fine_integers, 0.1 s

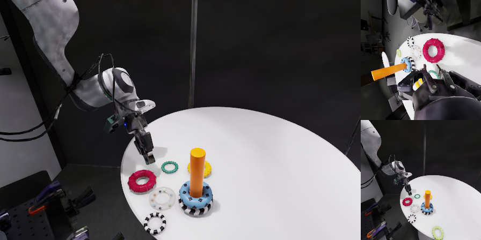R 468 -34 61, -10 -66 -75, 12 74 -67, 36. Camera 193 -486 503, 60 64 -48, 73 -68 0
46782,-3366,6110,-2261,-28766,10987,3633

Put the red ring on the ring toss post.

44347,-854,6536,-2092,-28670,11085,3642
